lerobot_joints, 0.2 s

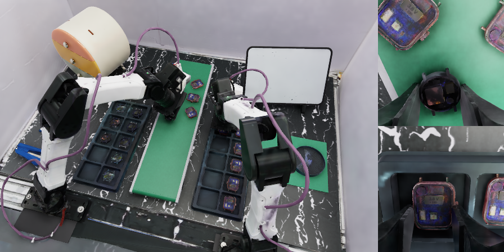R joints 25 110 71 -25 12 23, 392 -152 24, 48 -1 -88, -1 -100 1, 35. L joints -35 119 90 -35 -9 -17, 390 47 47, 46 -12 -88, -27 -96 -1, 36. Camera -192 -159 888, 54 13 -83, 23 -97 0
{"right_j1.pos": 24.6, "right_j2.pos": 110.3, "right_j3.pos": 71.1, "right_j4.pos": -25.2, "right_j5.pos": 11.7, "right_j6.pos": 22.5, "right_grip.pos": 40, "left_j1.pos": -35.4, "left_j2.pos": 118.6, "left_j3.pos": 90.0, "left_j4.pos": -34.8, "left_j5.pos": -9.2, "left_j6.pos": -16.5, "left_grip.pos": 40}

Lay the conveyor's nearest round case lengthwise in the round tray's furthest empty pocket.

{"right_j1.pos": 24.5, "right_j2.pos": 110.3, "right_j3.pos": 71.4, "right_j4.pos": -25.4, "right_j5.pos": 11.4, "right_j6.pos": 22.3, "right_grip.pos": 25, "left_j1.pos": -35.4, "left_j2.pos": 118.6, "left_j3.pos": 90.0, "left_j4.pos": -34.8, "left_j5.pos": -9.2, "left_j6.pos": -16.5, "left_grip.pos": 26}
